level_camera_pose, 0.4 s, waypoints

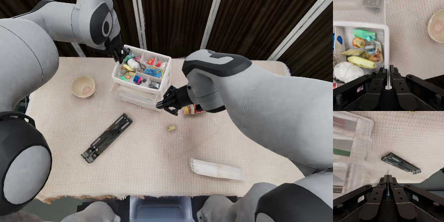R -21 678 291, -77 63 -4, 5 1 -100, 1. L -197 619 474, 0 100 -1, -95 1 31, 5. Camera 842, 0 93 37, 100 -1 0
R495669323423563496505501400001 L451655368500600499405501531005

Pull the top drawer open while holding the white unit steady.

R492669316421562496505500400000 L451657368500600499405501531000
